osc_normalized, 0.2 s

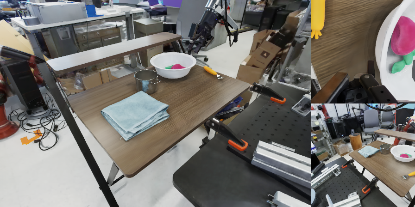R 683 -179 102, 8 54 -84, 15 82 55, 46. Camera 181 468 372, 63 -51 -59, -64 -77 -2

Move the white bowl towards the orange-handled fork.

[0.011, 0.062, -0.106, 0.000, 0.000, 0.000, -0.06]
